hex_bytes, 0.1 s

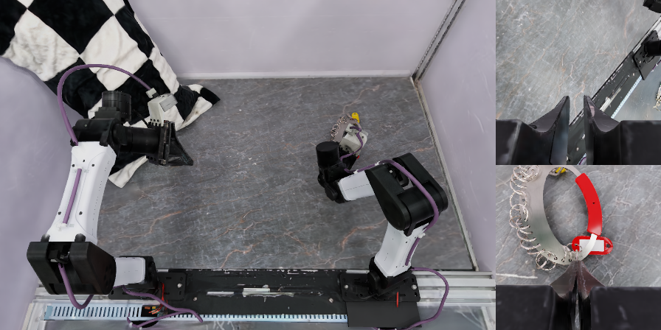R 278 926 556, 50 35 79, 84 5 -55, 1. L -168 707 417, 77 58 28, 63 -58 -52, 13. Camera 963, -3 87 49, 100 3 0

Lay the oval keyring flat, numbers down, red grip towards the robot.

7DC7957AC7D57F8815FFF800800800800800800DD5
